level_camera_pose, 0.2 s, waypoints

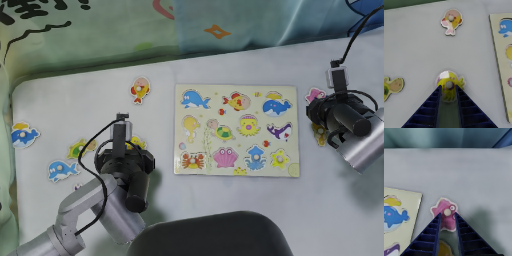R 314 1110 357, -10 79 60, 99 0 17, 26. L -142 1107 236, 1 79 61, 100 0 -2, 26. Camera 1134, 0 97 25, 100 0 0
R579778339490579560599500517026 L465777309501579561600500498026

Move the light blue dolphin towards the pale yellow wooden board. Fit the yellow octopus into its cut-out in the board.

R576773339489579560598500518026 L462772308501579562600500498026
